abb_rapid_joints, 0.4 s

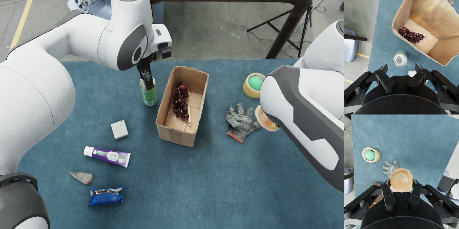R joints -30 3 27 -123 -2 126 26, 541 -290 248, 0 0 -100, -96 -28 0, 60. L joints 4 32 -19 -91 12 121 3, 673 106 192, 0 0 -100, -92 -39 0, 85. Camera 255 -7 871, 39 2 -92, 6 -100 0
T_ROB_R: MoveAbsJ [-30.5,2.9,26.7,-123.3,-1.6,125.5,25.7], vmax, fine, tool0;
T_ROB_R: g_MoveTo 60.2;
T_ROB_L: MoveAbsJ [3.6,31.7,-19.3,-91.5,11.9,121.1,3.0], vmax, fine, tool0;
T_ROB_L: g_MoveTo 84.6;

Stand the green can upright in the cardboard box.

T_ROB_R: g_MoveTo 20.3;
T_ROB_L: MoveAbsJ [2.4,37.4,-17.9,-91.2,13.4,126.3,2.0], vmax, fine, tool0;
